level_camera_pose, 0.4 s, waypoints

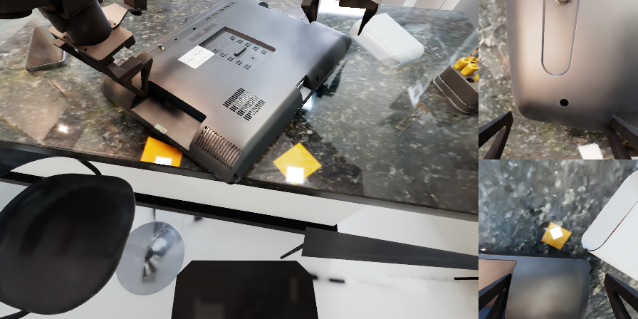R 222 270 507, 22 97 7, 86 -15 -49, 100. L -216 261 322, -5 99 14, 84 12 -52, 100. Base. Camera 308, 0 87 50, 100 0 0
R556567377522597507586485451100 L446565330495599514584512448100 B500500500

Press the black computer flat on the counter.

R559568377521598506586485452099 L443565333494599513587512452099
